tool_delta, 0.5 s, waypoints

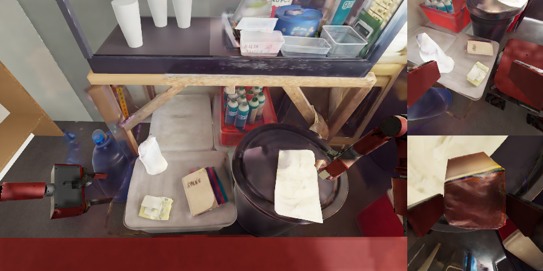R 491 673 378, -7 99 10, 82 0 57, 80. L -340 627 285, 69 64 34, 43 1 -90, 92. Base. Camera 760, 0 77 64, 100 0 0

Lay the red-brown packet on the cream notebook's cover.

R536350397505500456460 L500500500 B500500500
